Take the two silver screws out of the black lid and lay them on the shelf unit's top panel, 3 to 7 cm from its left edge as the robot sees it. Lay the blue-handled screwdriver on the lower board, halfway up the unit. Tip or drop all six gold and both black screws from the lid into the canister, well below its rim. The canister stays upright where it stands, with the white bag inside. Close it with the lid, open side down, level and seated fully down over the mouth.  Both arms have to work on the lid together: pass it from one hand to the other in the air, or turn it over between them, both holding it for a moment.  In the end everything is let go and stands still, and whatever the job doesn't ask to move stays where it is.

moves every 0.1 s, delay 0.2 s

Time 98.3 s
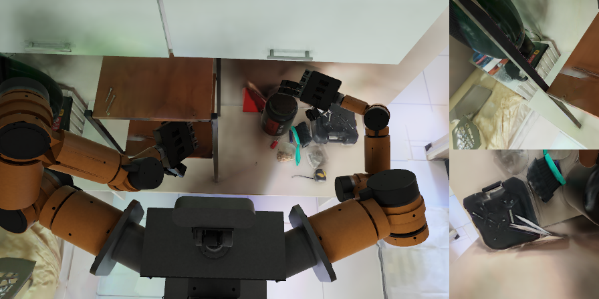C569 R590803421511598518543512411123e643790324 L453765353433573515528506596046e404647315

hold
hold
hold
hold
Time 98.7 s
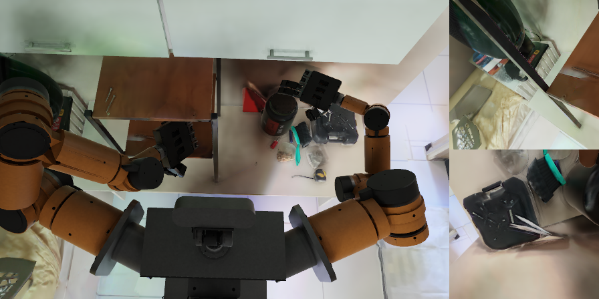C569 R590803421511598518543512411123e643790324 L453765353433573515528506596046e404647315

done
